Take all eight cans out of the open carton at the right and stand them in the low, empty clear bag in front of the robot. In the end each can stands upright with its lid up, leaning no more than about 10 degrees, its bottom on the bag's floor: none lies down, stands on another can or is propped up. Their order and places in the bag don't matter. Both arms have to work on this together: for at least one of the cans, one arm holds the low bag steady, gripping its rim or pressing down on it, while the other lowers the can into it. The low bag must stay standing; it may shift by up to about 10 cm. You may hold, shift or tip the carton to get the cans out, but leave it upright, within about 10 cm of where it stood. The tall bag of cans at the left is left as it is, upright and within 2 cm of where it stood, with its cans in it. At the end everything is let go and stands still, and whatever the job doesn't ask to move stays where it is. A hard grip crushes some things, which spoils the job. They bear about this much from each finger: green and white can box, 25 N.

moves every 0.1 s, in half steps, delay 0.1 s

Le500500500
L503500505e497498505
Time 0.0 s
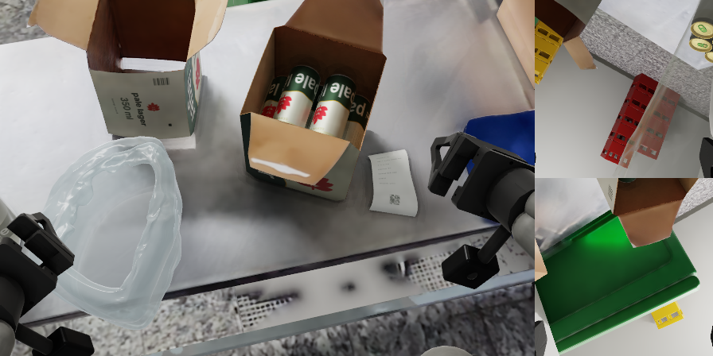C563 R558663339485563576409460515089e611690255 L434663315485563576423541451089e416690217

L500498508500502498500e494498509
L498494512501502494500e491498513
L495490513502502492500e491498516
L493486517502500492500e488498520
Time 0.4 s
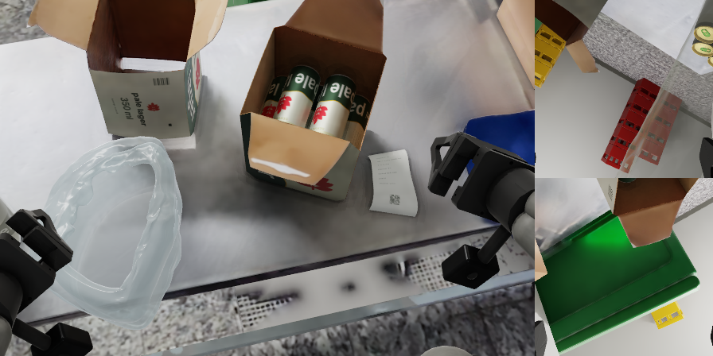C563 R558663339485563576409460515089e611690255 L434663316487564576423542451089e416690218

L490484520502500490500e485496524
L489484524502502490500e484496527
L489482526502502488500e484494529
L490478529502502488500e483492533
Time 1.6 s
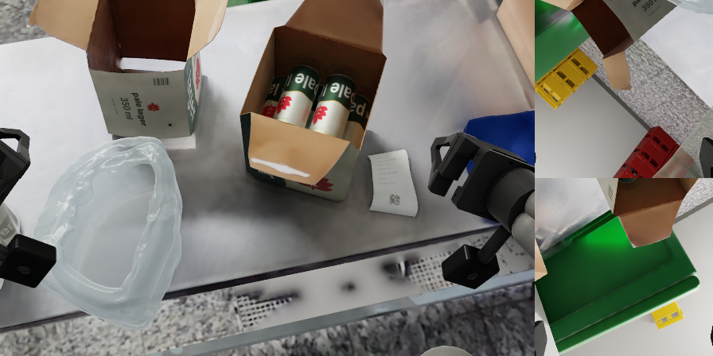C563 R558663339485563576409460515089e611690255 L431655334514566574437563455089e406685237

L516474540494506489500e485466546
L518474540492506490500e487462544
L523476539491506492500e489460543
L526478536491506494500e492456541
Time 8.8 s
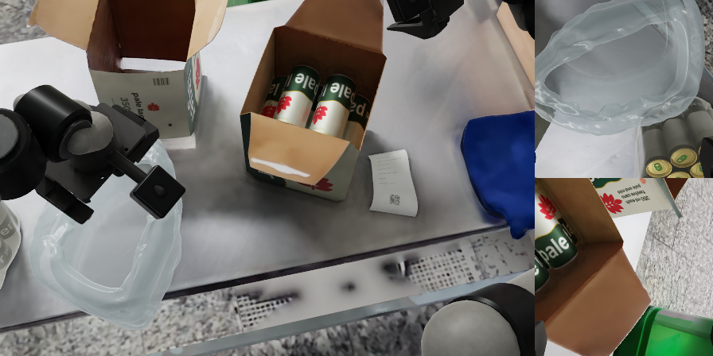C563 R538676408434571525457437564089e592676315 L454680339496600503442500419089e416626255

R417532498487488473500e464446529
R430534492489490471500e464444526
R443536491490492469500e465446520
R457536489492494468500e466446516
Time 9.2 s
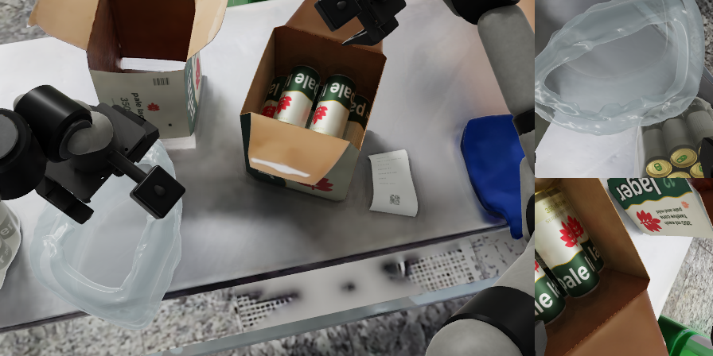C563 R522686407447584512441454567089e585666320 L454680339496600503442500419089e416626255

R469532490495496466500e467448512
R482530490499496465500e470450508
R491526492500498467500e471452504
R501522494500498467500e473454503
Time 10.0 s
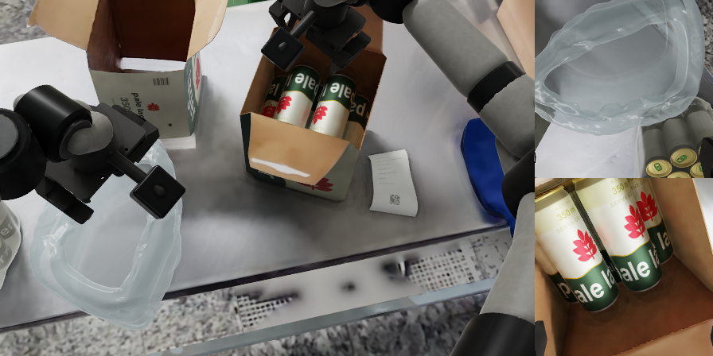C563 R520700402490599506426488566089e574649322 L454680339496600503442500419089e416626255

R522502504505502476500e482474496
R520502502504502480500e484478497
R518500504503502484500e489482496
R514498503502502488500e492486498
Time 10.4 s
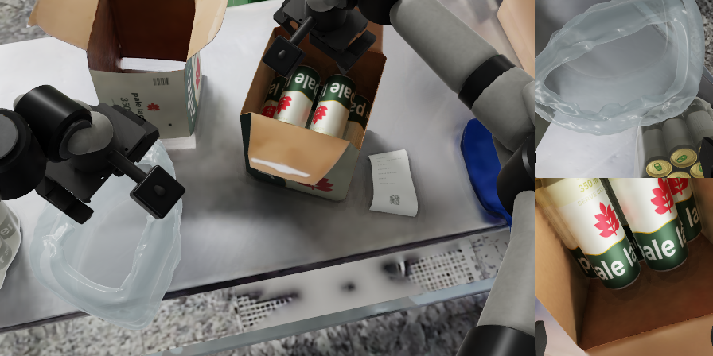C563 R524701403504600509425497567089e571644322 L454680339496600503442500419089e416626255

R510496502502500492500e494492499
R504498501e498496500
R504500501
hold
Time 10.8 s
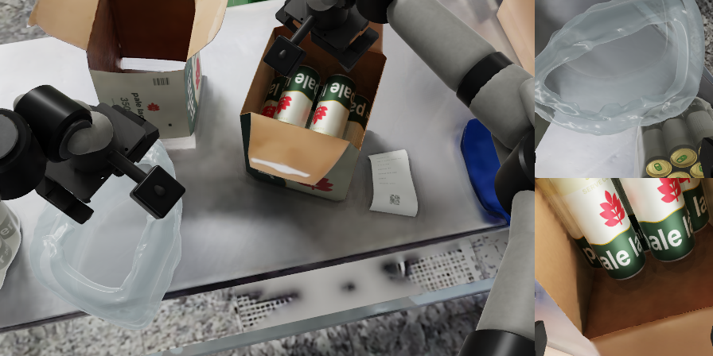C563 R525700403508599510426499567089e570643322 L454680339496600503442500419089e416626255

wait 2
R502514490496516501489
R500524482491532502489
R497530473487536504483
R495528473487536505490
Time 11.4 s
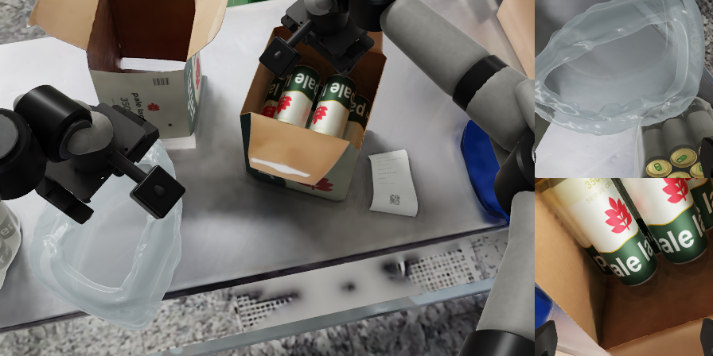C563 R525703402509599506436502577075e570643321 L454680339496600503442500419089e416626255

R495530473487536505484e488488498
R495530473487536505490e484486497
R492524480491536506483
R487518483493536507489
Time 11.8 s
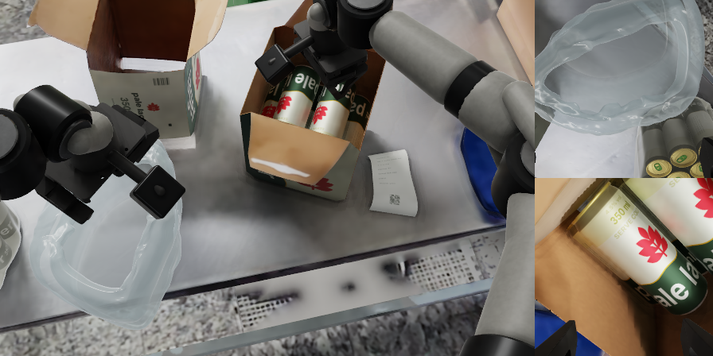C563 R527711396508599493459510590053e568642321 L454680339496600503442500419089e416626255

R489522482491536506484
R489530475489534506490
R491534476489534506483
R491536474489536506489e487502504
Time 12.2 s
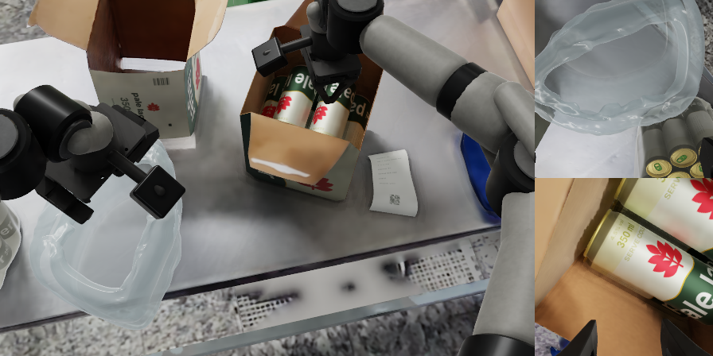C563 R525713392501599486483514598031e567643322 L454680339496600503442500419089e416626255

R493540474487536505484e485504503
R495538476487536504490
R494548480485532503490
R492566478481530502500
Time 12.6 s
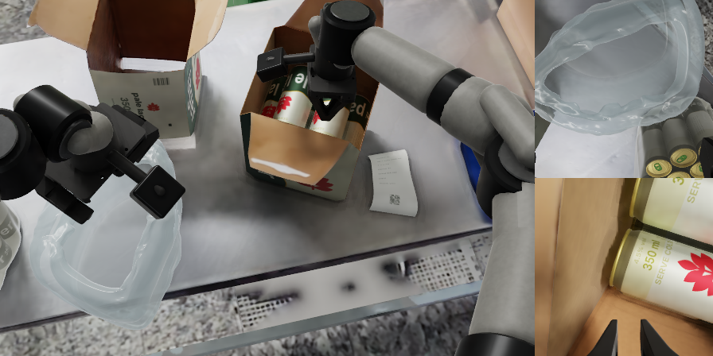C563 R525721387495597477507523597011e565645323 L454680339496600503442500419089e416626255

R493554482485520503500
R491534472491510502500
R493522462495508503500
R497512455498504502500
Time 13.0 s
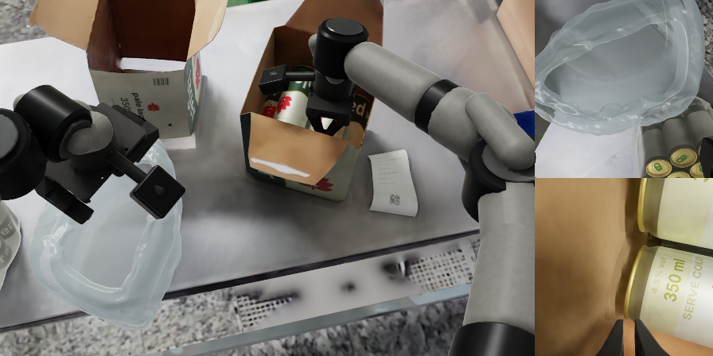C563 R524731382491595470519532593006e564650324 L454680339496600503442500419089e416626255

R511504453
R513500444494504499500
R509502434491502502500
R504502431491500502500
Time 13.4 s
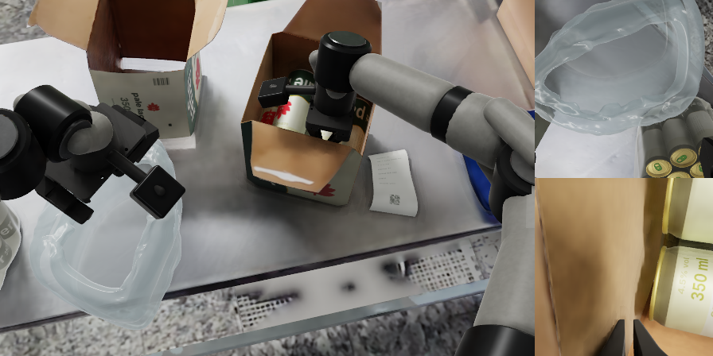C563 R525729376491596474520528594004e570647322 L454680339496600503442500419089e416626255

R502504427489502502500e528482481
R504500440492500500500
R502494449496496499500
R498482487502486500500
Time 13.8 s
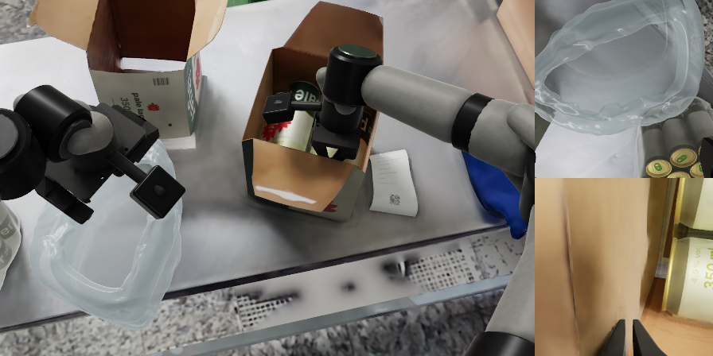C563 R526728369491596474520527594004e575644319 L454680339496600503442500419089e416626255

R494468519508478500500
R496462530513468498507
R496460532515462499506
R504472523511462498509
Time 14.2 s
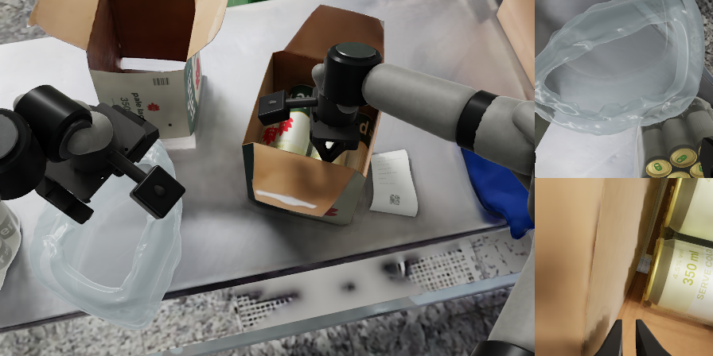C563 R525722371495598479503521598008e575639317 L454680339496600503442500419089e416626255

R506476520511464496507
R506474520511464496511
R508472520511464496508
R506474520511462496510
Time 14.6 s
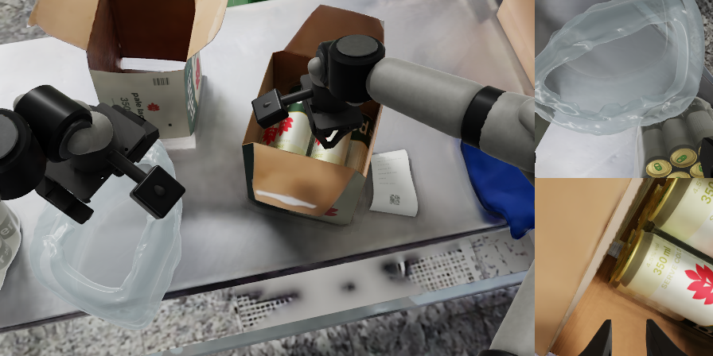C563 R525717375502599486476514596020e575636315 L454680339496600503442500419089e416626255

R507476518511462496507
R507476518509462496510
R507476518509464496507
R506474520511464498510
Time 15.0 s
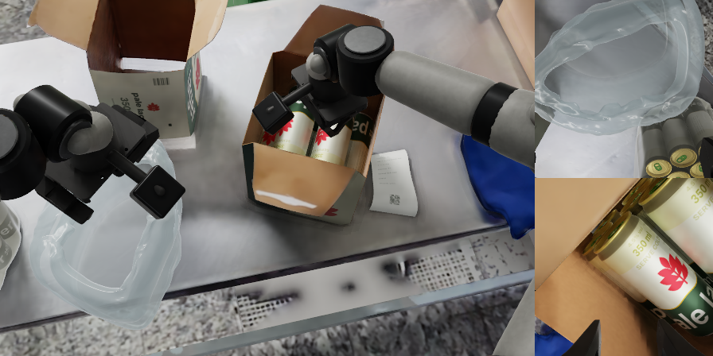C563 R525712379507600495450508586031e576634313 L454680339496600503442500419089e416626255

R508472522513464498507
R507472524513464496510
R503470525513464498507
R499466526513462498510
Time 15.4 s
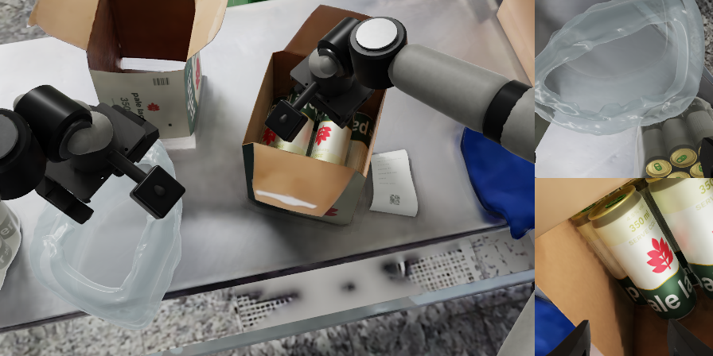C563 R527709381511599503429506570043e578632312 L454680339496600503442500419089e416626255

R501466527512464500507
R501468527512464500510
R501468527512464500507
R501468527513464498511
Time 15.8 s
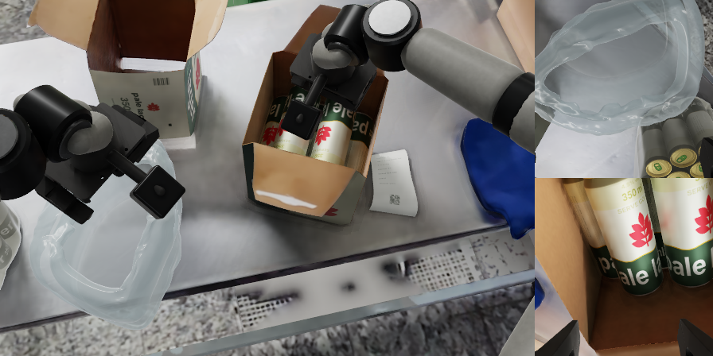C563 R527704386511598514413503549054e578632311 L454680339496600503442500419089e416626255

R499468524512462500508
R499480516508478502505
R498490508504494503500
R499496504
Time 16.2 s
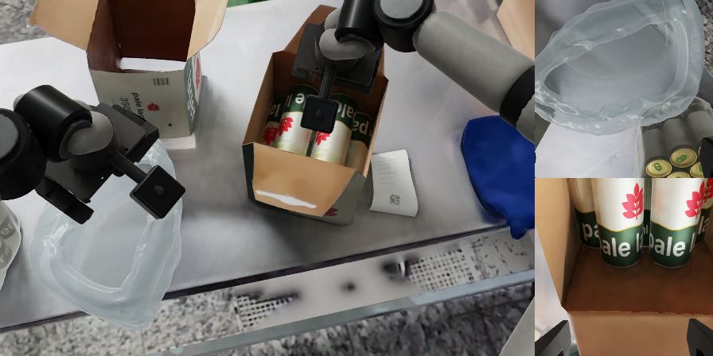C563 R528699389509597521405502530063e578631311 L454680339496600503442500419089e416626255

R497496504
R497496504
R497496504
R500496502
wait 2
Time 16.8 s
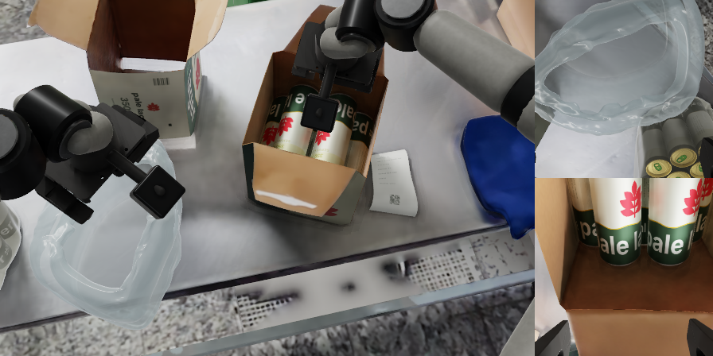C563 R528699389508597522405501530063e578631311 L454680339496600503442500419089e416626255

hold
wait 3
R505526513 L507496504504496493500
R513554527 L517492507509492484500
R519574528500498500500 L524490513515488478500
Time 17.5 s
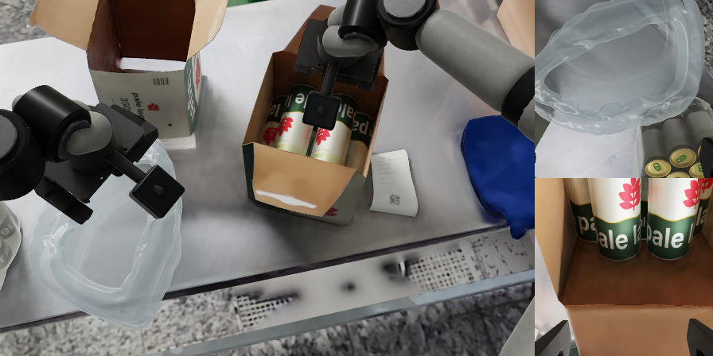C563 R529700392508597524405500531063e578632312 L454680339498600504443502418089e416626254

R505556513 L519492508509492485500
R505550515498496500496 L517492507509492485500
R509558524 L522492511512492482500
R511568525498498500500 L522490513512490480500
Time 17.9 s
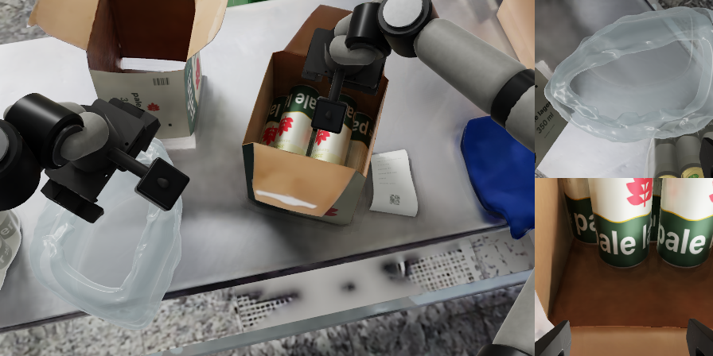C563 R532711397507597525404500530061e577638315 L457679341508599512449514415089e416625252

R506556511 L516492509509492485500
R499542506 L515494507509494487495
R497538505500498500500 L515494505509494487495
R497536505 L513496505506494489500
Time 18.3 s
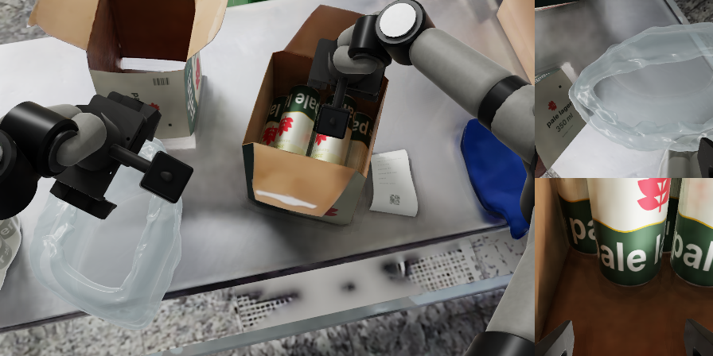C563 R534721400507597524404500529060e575644319 L460677343516597519455525414085e416625249

R500536500 L511498504504496491500
R500528500 L511498504504496491500
R500522502 L509500504504496493500
R500520502 L508502502502498492500
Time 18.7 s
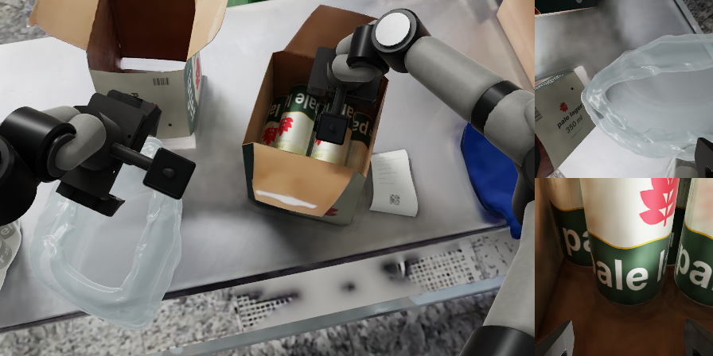C563 R534726401507597524404500528060e574646320 L462676344520595522458529414084e416625248

R498518502 L508502502502498492500
R498518502 L507500504503498495500
R498518502 L508500502503498495500
R498514500 L508500502501498494500
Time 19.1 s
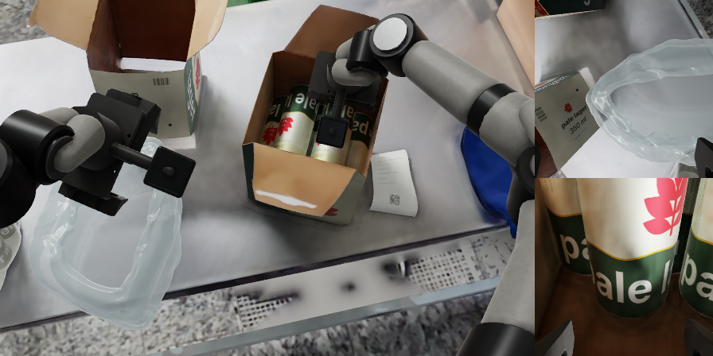C563 R534730401508597524404501528060e574648321 L463676344523594525461532414084e415625248

R498506500 L504500501
hold
hold
hold
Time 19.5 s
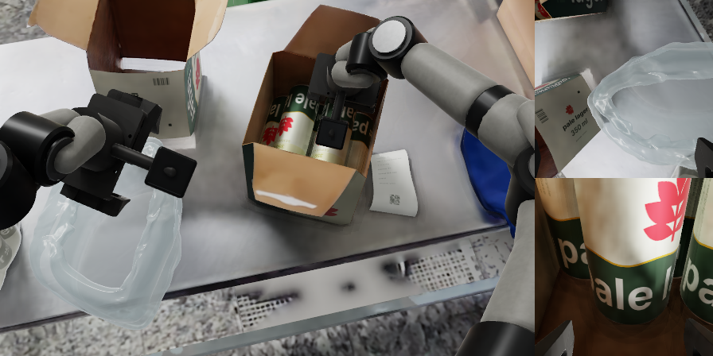C563 R534731401507597524404500528060e574649321 L463675344524594525461533414084e415625247

hold
hold
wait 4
R498530500 L513496507509494487500
R496556501 L528488514517486475500
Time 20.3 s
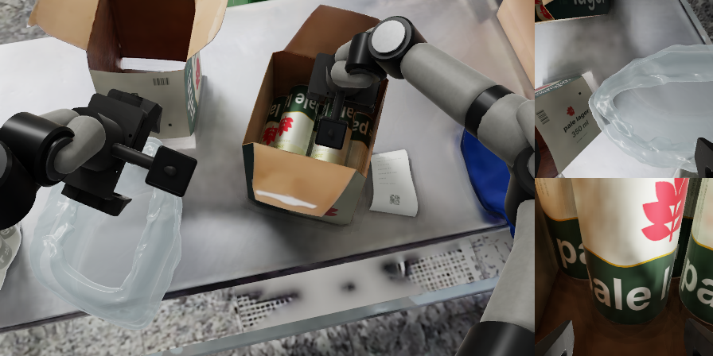C563 R534731402507597524404500528060e573649321 L464675345526593527463535414084e415625247

R495566497 L532488515518484471495
R497556495 L532488515518486471495
R498538498 L530488514518484471495
R500530498 L532488515518484471500
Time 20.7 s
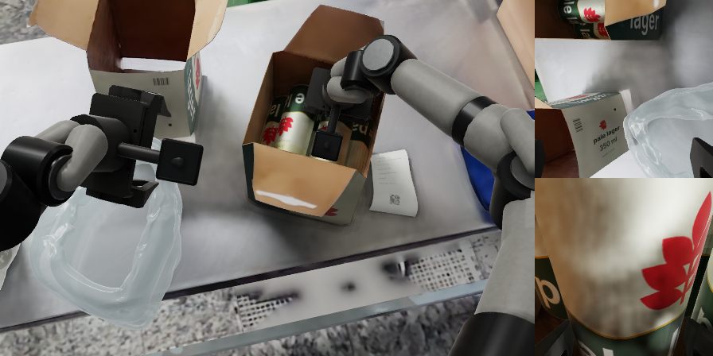C563 R533742402507597524404500528060e571654323 L470672348541581542482552417078e415626244

R498518498500498500482 L532486515520486471500
R498510498500498500482 L532488515520486471500
R496502497500498500487 L519494506510490482500
R498500498500498500487 L506500501501498494500
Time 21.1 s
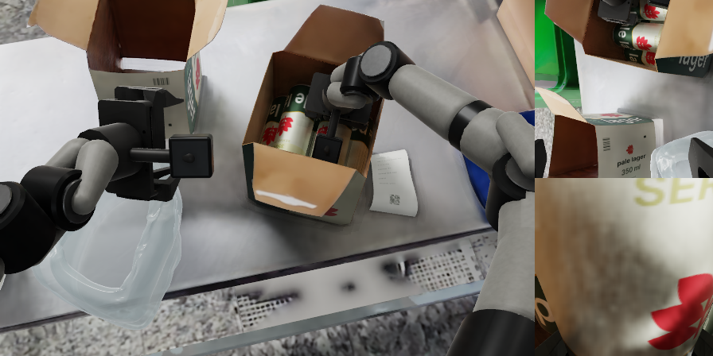C563 R534744402507597524404500528056e571656323 L476670351550565557502565424077e415627243

R496470499500498500487
R494440501 Le511490498
R493440503 Le511488498
R494428511 L504488501
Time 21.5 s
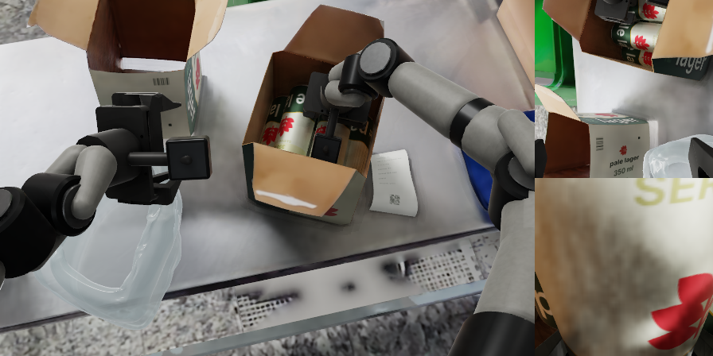C563 R532741401507597524404501526056e571654323 L475672351550566557505563423077e415627242

R491424506 L512488500
R484408507 L504504499
R486430509 L500504498
R491434506
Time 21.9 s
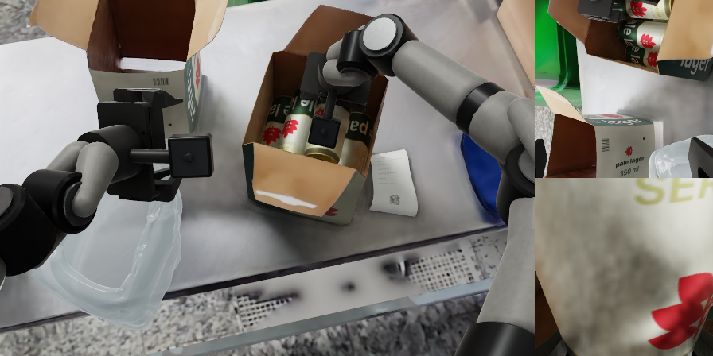C563 R531728402507597524404501527056e571648322 L476670351550565557504564424077e416626242

R494430499
R490410500
R491428506
R484434497501502504490
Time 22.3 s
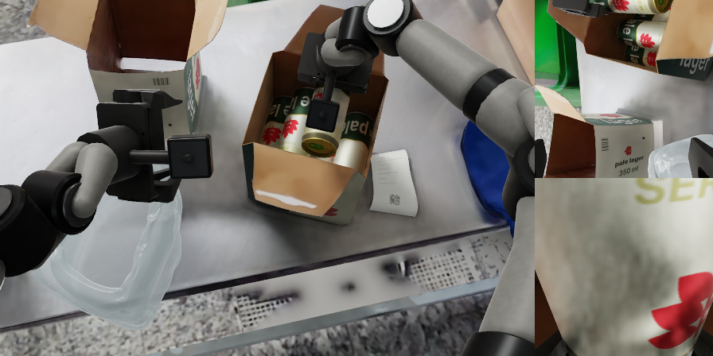C563 R529717402508597524404501527056e571643320 L476670351550565557504564424077e416626242

R481434484497504504490 Le508492500
R476420485499504504490 Le509490498
R462442474496506509490 L502496502
R451468462489510514490 L504494501
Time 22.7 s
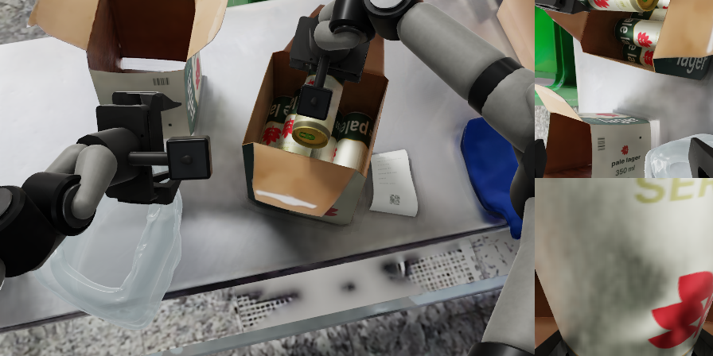C563 R525707399505598522404499529056e572638318 L476670351550565557504564423077e417625242

R443488450485510513490
R466490467492508509490
R466490467492506509490
R461490462489512512490
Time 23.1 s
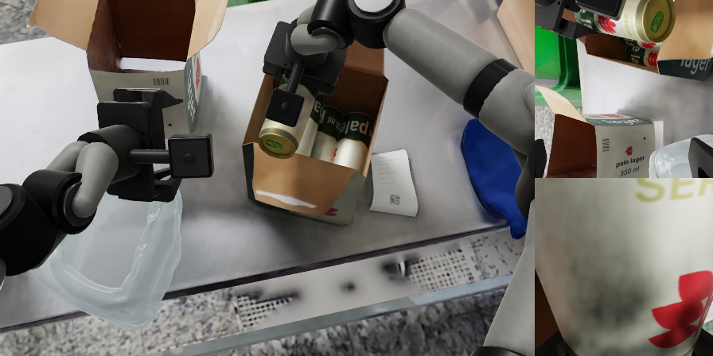C563 R515705391498599514407493535056e572637317 L476670351550565557504565424077e417625242

R447490449487512514490
R462488464492506509490
R467484471487508512490
R467486471485514515490
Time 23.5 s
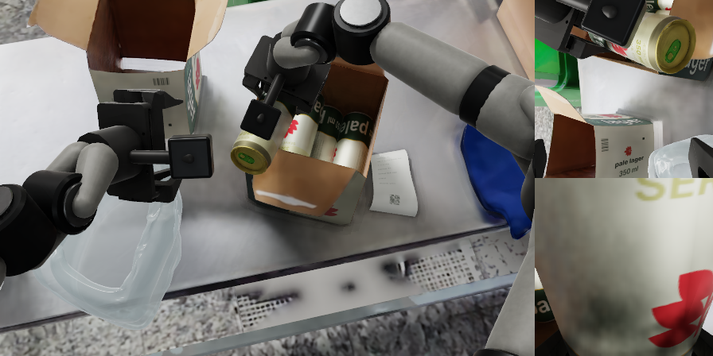C563 R507705384491599507410489542056e573636317 L476670351550565557504564424077e417624242

R469488471487512516490
R474484476484512519490
R481482482479518522490
R482478486476520526490
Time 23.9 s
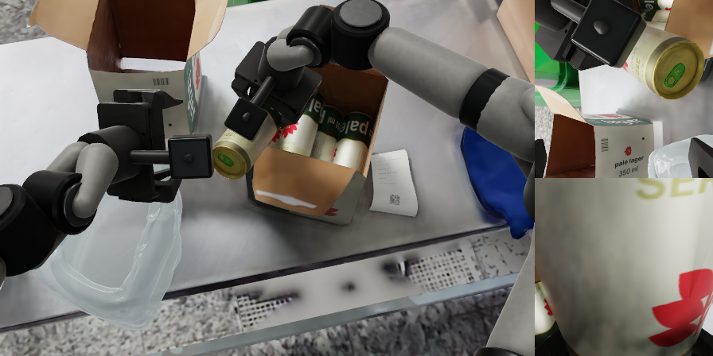C563 R501704378480598496416485553056e574637317 L476670351550565557504564424077e417624242

R484476489476520526490
R491482494487512516490
R493484495489510514490
R489480494486512518490 Le508492500
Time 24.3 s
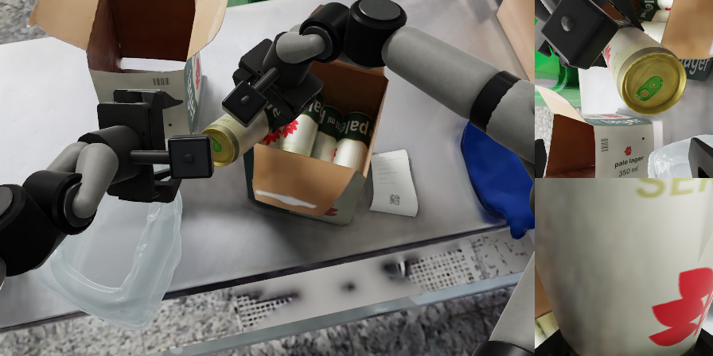C563 R499702376467593487425483564056e576639317 L476670351550565557504564424077e417624242

R487480493486512518490 Le509492498
R487480495486514518490 L500494502
R485478493485514522490 L502494500
R487476493486514520490
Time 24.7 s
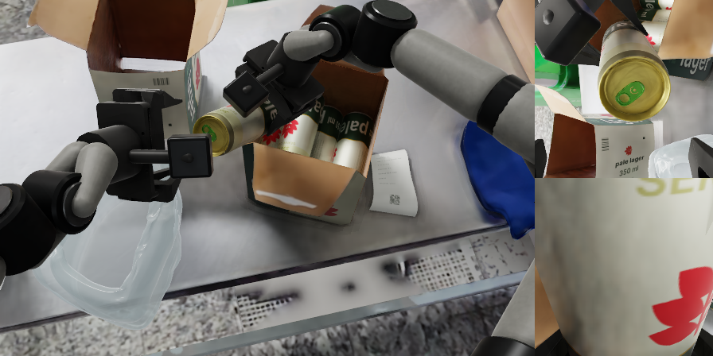C563 R498701375456588481433482572056e578640316 L476670351550565557504564424077e418624242

R494482499491508513490
R494484501499502506490
R494484501
R494482501
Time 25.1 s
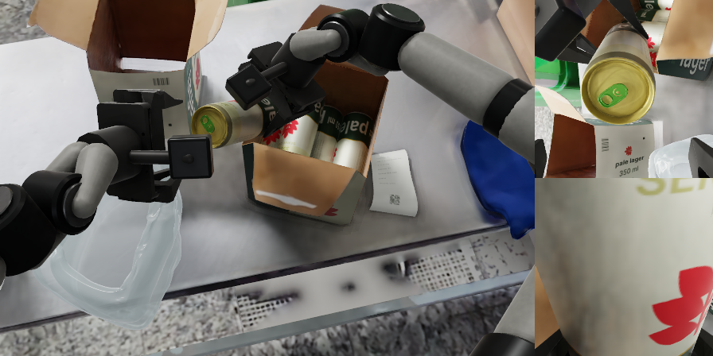C563 R497701374451584478438483577056e579641316 L476670351550565557504564424077e418623242

R494482501
R494482501
R494484501
R496490501
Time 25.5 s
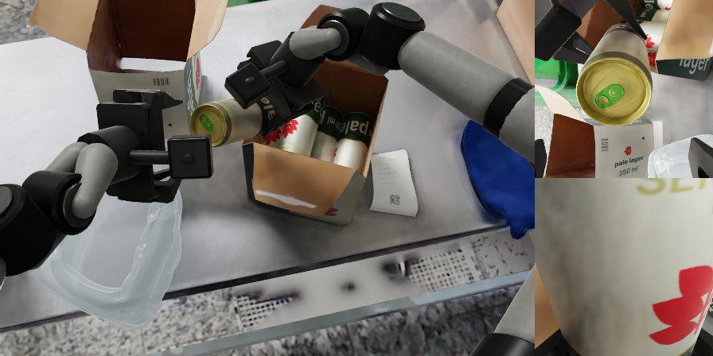C563 R497699374450584479438483577056e579641316 L476670351550565557504564424077e418623242

R498496500
hold
hold
L510508512497500504500
L522514523495498505500
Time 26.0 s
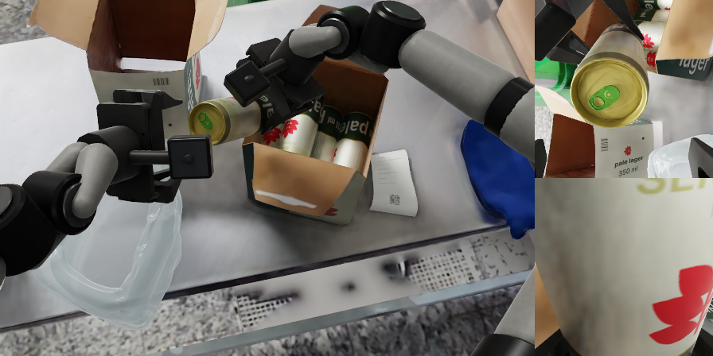C563 R496699374449584479438482576056e579641316 L476670351550565557504564423077e418623243

L533520529495498507500
L536520532495500507500
L532526533497500505493
L529534530498502502493
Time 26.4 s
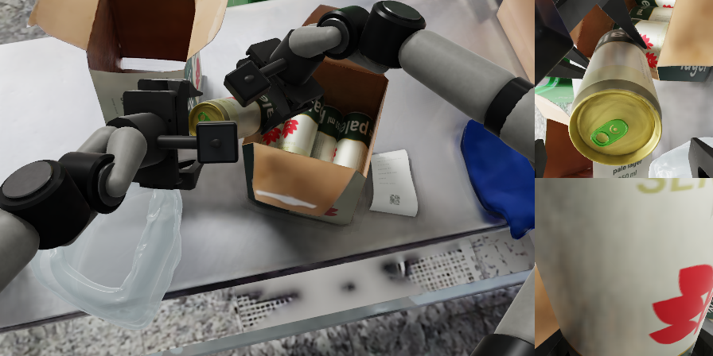C563 R496699374449584479438482576056e579641316 L482674357547569555502562421075e419623252

L520528522500502500495
L511520516
L504510511502498502494
L500506508500498502494
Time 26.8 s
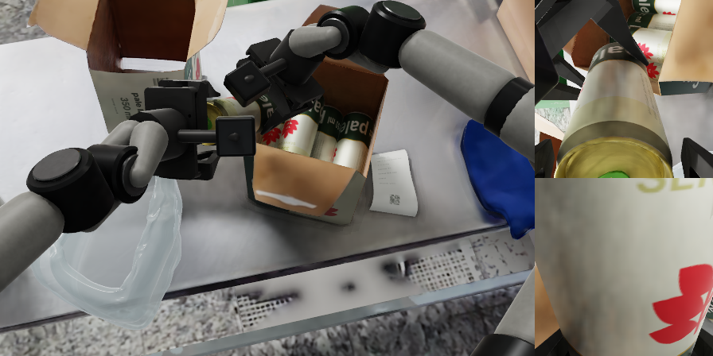C563 R496698374449584479438482576056e579641316 L486679360548569554502561421067e419625259

L497502504500500502479
L495500503500500502483
L496500501502500502490
L496498501502500500490
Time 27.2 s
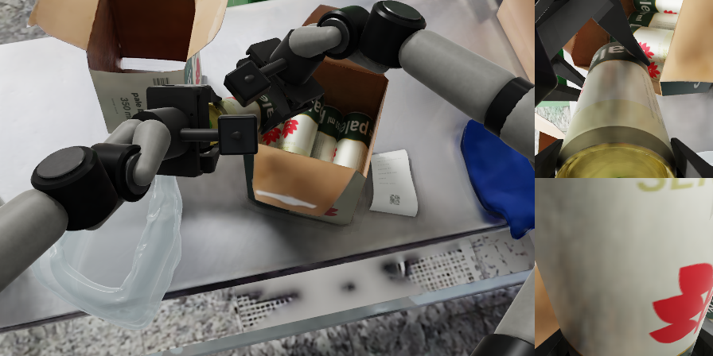C563 R496698374449584479438482576056e579640316 L486679361547570554502561421056e419625260

R500500500500500500523 L498500500500500500490
R500500500500500500523
R500502500500500500518
R505510497 L500492502
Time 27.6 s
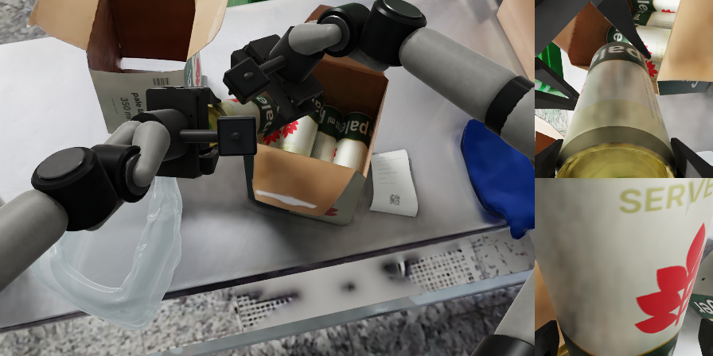C563 R496697375449583480438480576076e579640316 L486681361547570554502560420056e419625260

R505512497 L500494500
R502508498 L502492500
R502506500 L502494500
R519480508 L502496502
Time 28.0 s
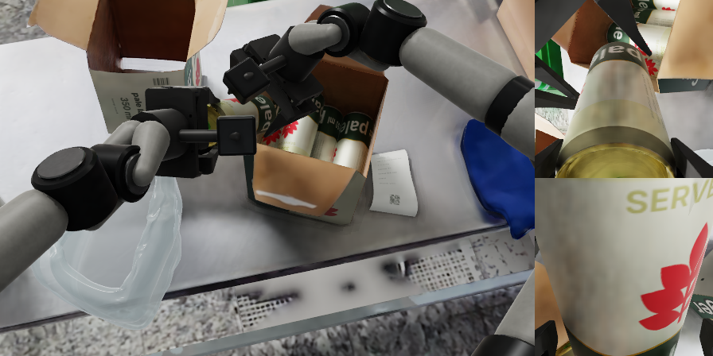C563 R496697375448583480438480576077e580640316 L486680361547570554502560420056e419625260

R534456515500498498500 L502496500
R545440519
R538458524513492488500 L475496505494510511490
R532490523520484480500 L447496512487518524490
